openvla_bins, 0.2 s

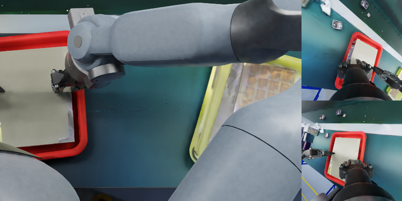R -198 -23 865, -40 23 88, 89 -13 44, 30. L -350 -16 856, 28 18 94, 84 -53 -15, 28. Camera 841, 1 -35 -94

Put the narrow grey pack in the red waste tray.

128 129 130 128 128 128 72 127 129 131 128 128 128 63
